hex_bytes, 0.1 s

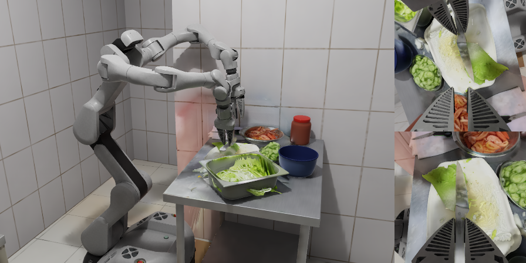R 156 728 1821, 12 94 32, 92 2 -39, 20. L 231 628 1968, 19 98 -8, -80 20 57, 28. Camera 828, 0 34 94, 100 0 0

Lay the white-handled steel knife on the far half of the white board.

8088B28397EA7F883CDD0800800800800800800C02
